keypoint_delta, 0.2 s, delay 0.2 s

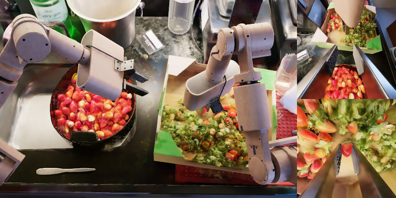R 163 873 417, 0 100 -1, -87 -1 -50, 19. L -16 739 420, 70 71 0, 0 0 -100, 32. Camera 896, 0 89 46, 100 0 0

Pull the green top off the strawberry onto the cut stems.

R507463503473500511496498497 L500500500500500495500500504
